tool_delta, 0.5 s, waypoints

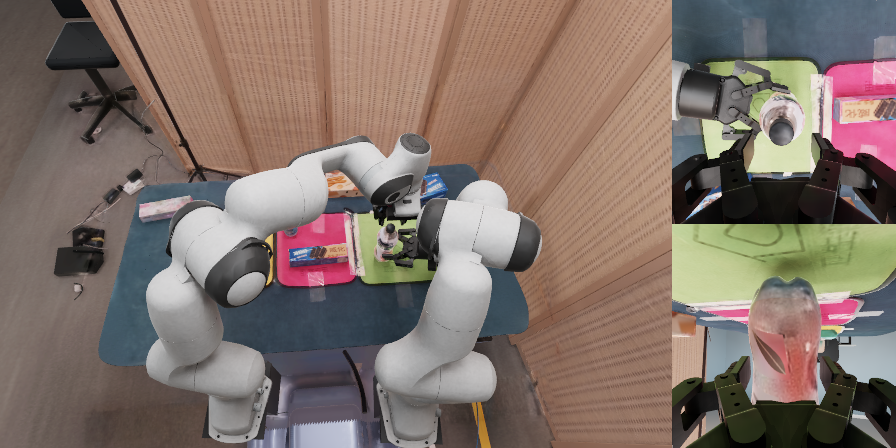R 176 1091 546, -93 31 19, -19 1 -98, 61. L 169 917 546, -2 100 -1, -100 -2 -6, 52. Camera 1183, 0 86 50, 100 0 0

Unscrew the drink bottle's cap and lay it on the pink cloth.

R500500500500500500460 L498499538502499500501
